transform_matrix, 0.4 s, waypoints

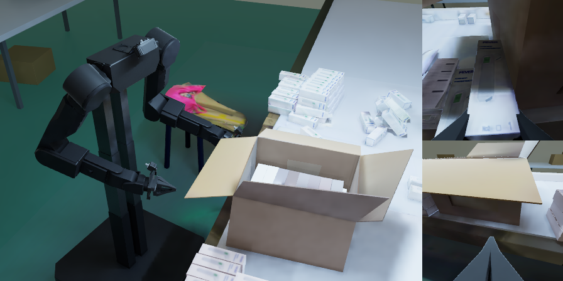R 349 -74 163, 90 42 -14, 42 -91 -1, 0. L 461 341 109, 94 10 -32, 10 -99 0, 37. Base. Camera 1147 -1089 1266, -43 70 -56, 85 53 0
right matrix: 0.132 0.425 0.896 0.349 0.055 -0.905 0.421 -0.074 0.990 -0.006 -0.143 0.163; gripper: 0.000
left matrix: 0.322 0.101 0.941 0.461 0.031 -0.995 0.096 0.341 0.946 -0.001 -0.324 0.109; gripper: 0.037
base: 0.000 0.000 0.000

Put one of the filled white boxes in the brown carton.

right matrix: 0.132 0.425 0.896 0.350 0.056 -0.905 0.421 -0.074 0.990 -0.005 -0.144 0.163
left matrix: 0.344 0.103 0.933 0.399 0.033 -0.995 0.097 0.351 0.938 -0.003 -0.345 0.112; gripper: 0.028
base: 0.000 0.000 -0.001
